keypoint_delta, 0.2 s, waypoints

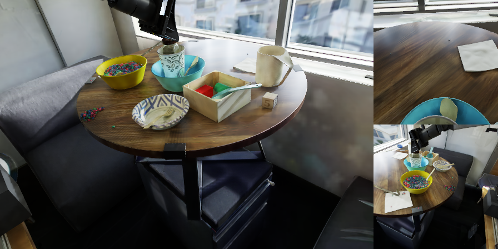R -77 211 713, 63 52 58, 68 0 -73, 64. Camera 367, -6 61 79, 99 11 0

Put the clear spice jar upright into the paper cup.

R500500500500501496495502504
